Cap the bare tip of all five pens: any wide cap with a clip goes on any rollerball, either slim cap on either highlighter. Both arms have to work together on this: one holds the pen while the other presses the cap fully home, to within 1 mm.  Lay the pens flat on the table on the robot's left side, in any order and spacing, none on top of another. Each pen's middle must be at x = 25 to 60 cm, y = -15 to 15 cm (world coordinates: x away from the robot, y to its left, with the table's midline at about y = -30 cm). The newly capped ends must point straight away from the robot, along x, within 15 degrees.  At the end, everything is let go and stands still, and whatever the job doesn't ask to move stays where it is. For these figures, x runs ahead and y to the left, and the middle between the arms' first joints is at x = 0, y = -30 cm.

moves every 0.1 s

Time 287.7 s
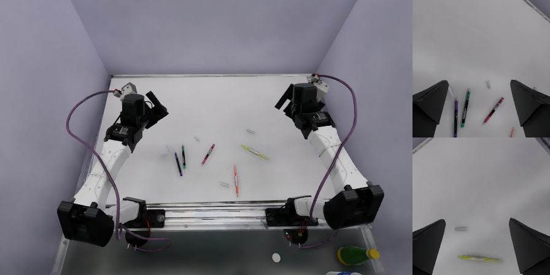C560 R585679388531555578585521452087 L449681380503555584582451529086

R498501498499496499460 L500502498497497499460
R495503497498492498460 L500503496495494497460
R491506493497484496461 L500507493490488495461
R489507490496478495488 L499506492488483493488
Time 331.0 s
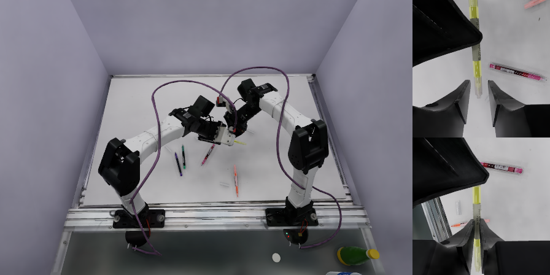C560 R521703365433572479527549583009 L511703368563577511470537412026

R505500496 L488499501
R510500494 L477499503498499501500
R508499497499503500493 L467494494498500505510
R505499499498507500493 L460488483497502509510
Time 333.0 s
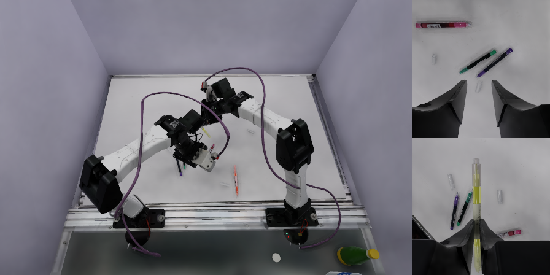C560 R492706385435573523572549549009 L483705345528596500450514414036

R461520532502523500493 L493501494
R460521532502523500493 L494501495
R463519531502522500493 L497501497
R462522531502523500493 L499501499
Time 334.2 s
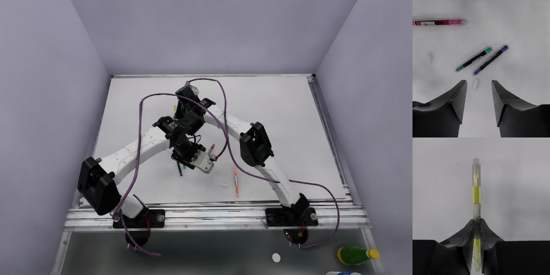C560 R462721406454571554586551507009 L481704344526597500450513414036

R496533506499508497493
R499532502500506496493
R499528500500504497493
R498528500501503497493
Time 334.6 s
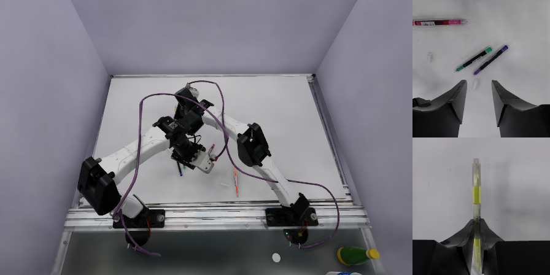C560 R462724407457571555586550502009 L481704344526597500450513414036

R498530499500502497493
R498531499501502497493
R497532499501502497493
R497532499501502497493
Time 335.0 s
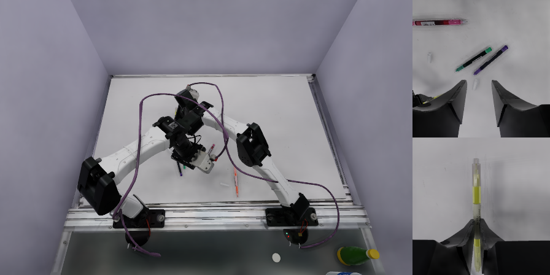C560 R462727407458572555587550502009 L481704344526597500450513414036

R497528499501502497493
R497525499501502498493
R497525499501502497493
R498525498500502497493
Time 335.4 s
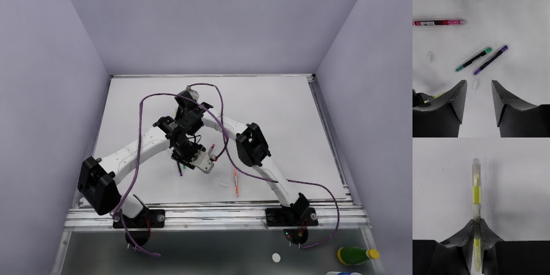C560 R462728407458572556587550502009 L481705344526597499450513414036

R498523499501502497493
R497522499501502498493
R498521498
R499516498
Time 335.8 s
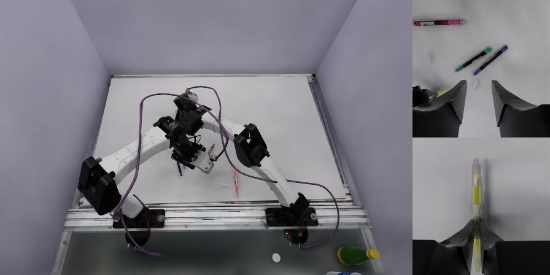C560 R462733406459572556588548501009 L481705344526597499450513414036

R500507500
R500498503
R501499502
hold
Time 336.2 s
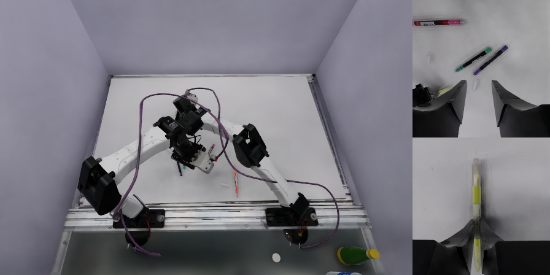C560 R461734406460572557588548501009 L481705344526597499450513414036

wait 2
R501500500499500500516 L493495502500496498500
R501500500499500500516 L486489504500492497500
R501499500499500499514 L473486507500485496500
R503499499 L462483508499479494500
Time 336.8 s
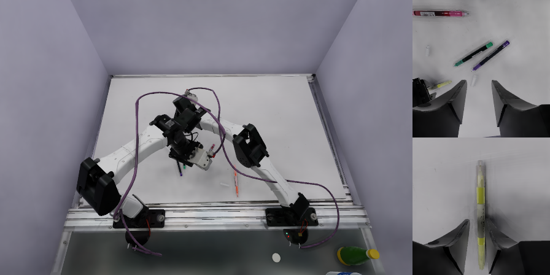C560 R461733407459571558587550501023 L479704346526596501454513412036

R503500499 L469485502499483494500
R503492499 L477492496497487495500
R503483499 L486498493496491497500
R503469499 L492501492496494497500
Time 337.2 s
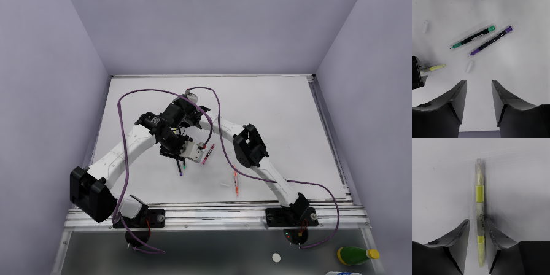C560 R461732406460572556588548500023 L470701349530595507468516407036

R502456500 L494500493497495498500
R509454495502495496514 L497498492497496498500
R517459488502490492514 L499496493498496497500
R528474478502484485510 L499496493498497497500
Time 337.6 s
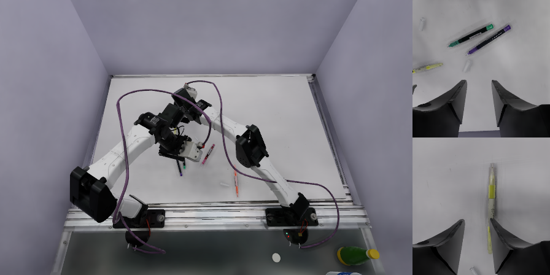C560 R462725406461573556589545503036 L469702349530595506469515406036

R534468473504480483500 L499496493498497497500
R533459471507477484500 L498497494498497498500
R531454472509475486500 L498499495
R530460474509474487500 L499501497
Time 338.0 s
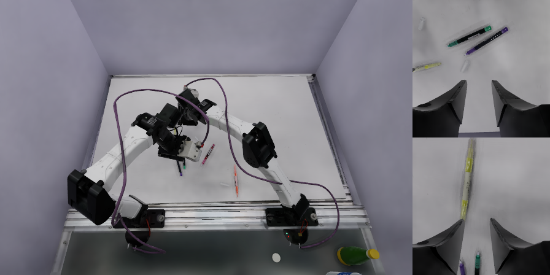C560 R472723398466579551594529518036 L469700347532595506472515405036

R531471474508473486500 L499502499
R529481475507474486500 L500501500
R525485478507476488500
R519484482507479491500
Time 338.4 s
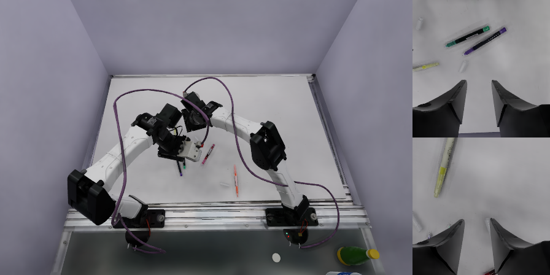C560 R483723390469584545591511541036 L469701347532595505473514405036

R514482487507482494500
R508479491507485497500
R504478493507487499500
R502478494507489500500
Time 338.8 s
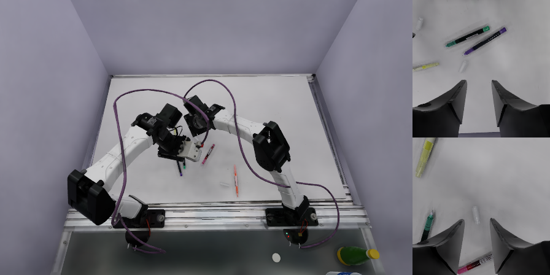C560 R488726386472586543586503551036 L469701347532595505473514405036

R501478494506490501500
R500478494506491501500
R498477495505492502500
R498477495505493503500
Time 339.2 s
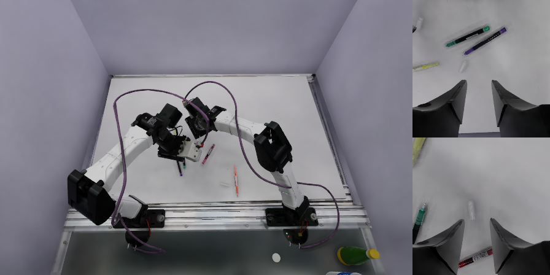C560 R490727385472586543583499555036 L469701347532595505473514405036

R497477495505493503500
R497477495505494503500
R495475497505495504500
R493474498505495504500
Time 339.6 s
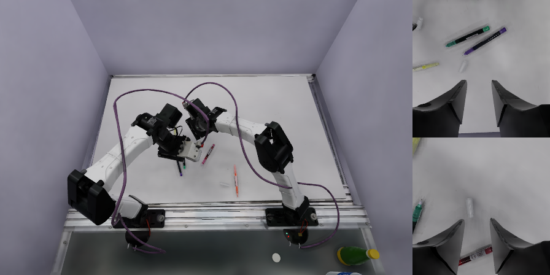C560 R491727384472586543582498557036 L469701347532595505473514405036

R493474498504496505500
R494474498504496505500
R494475498504497505500
R494477498504497505500
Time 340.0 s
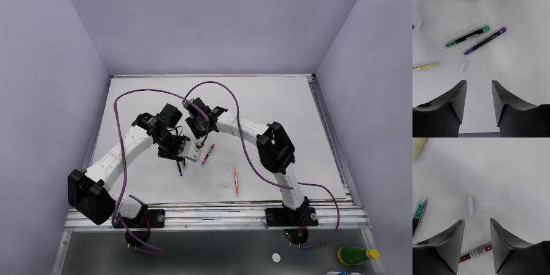C560 R491725384471585544581498558036 L469701347531595505473514405036

R494484499502497504500
R496495499
R500505499
R501507499
